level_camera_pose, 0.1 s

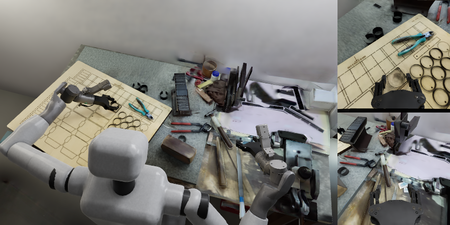R 351 1047 527, -17 57 80, 98 0 20, 72. L -293 1142 792, 65 71 28, 41 0 -91, 56. Camera 1194, 0 84 54, 100 0 0
R588762382483557580598500520072 L427785448565571528541500409056

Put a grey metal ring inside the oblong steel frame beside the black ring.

L428779448565571528541499409056
